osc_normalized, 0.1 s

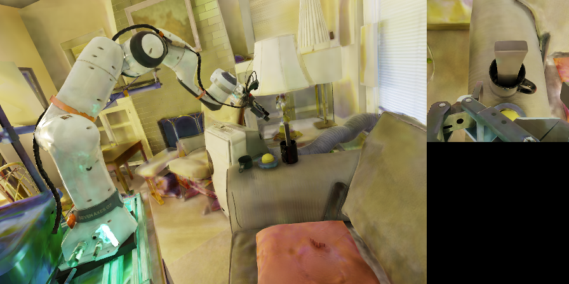R 769 224 497, 52 -37 -77, -57 -82 1, 88. Camera 190 -641 801, 28 90 -33, 90 -37 -24

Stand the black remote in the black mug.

[0.000, 0.000, 0.000, 0.000, 0.000, 0.000, -1.00]
